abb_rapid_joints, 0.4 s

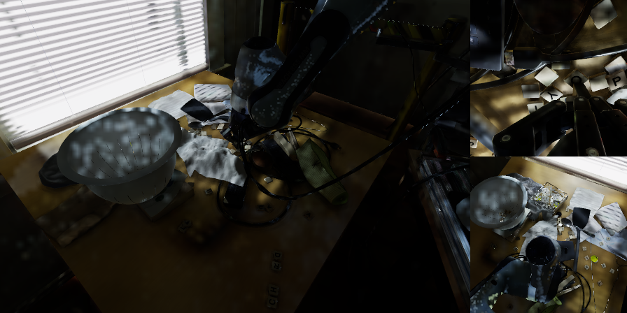R joints 2 40 -14 -114 7 164 28, 629 -153 17, 17 -14 -98, 67 74 1, 0. Camera 479 479 542, 18 -73 -66, -97 -25 1
MoveAbsJ [2.0,39.7,-14.2,-114.1,6.9,164.3,28.4], vmax, fine, tool0;
g_MoveTo 0.0;

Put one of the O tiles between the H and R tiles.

MoveAbsJ [3.6,39.0,-15.4,-113.7,6.7,161.8,30.2], vmax, fine, tool0;
g_MoveTo 0.2;
